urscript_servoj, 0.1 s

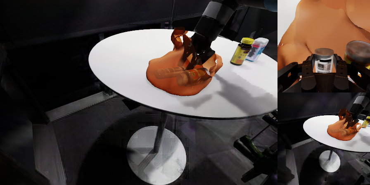R joints -189 -72 116 -136 -68 96, 551 146 38, 9 37 -93, -97 24 0, 40. Camera 264 528 261, 66 -42 -62, -52 -85 3
servoj([-3.2905, -1.2566, 2.0221, -2.3770, -1.1865, 1.6700])
rq_move(136)

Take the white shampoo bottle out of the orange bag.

servoj([-3.2906, -1.2859, 1.9932, -2.3055, -1.2241, 1.6684])
rq_move(254)
